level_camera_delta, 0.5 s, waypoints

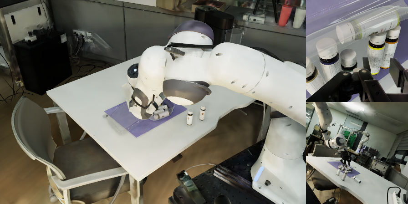R 5 789 1124, 21 81 55, -29 -49 82, 34. Camera 836, 0 58 82, 100 0 0

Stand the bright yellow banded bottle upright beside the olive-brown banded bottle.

R493521506500501501501
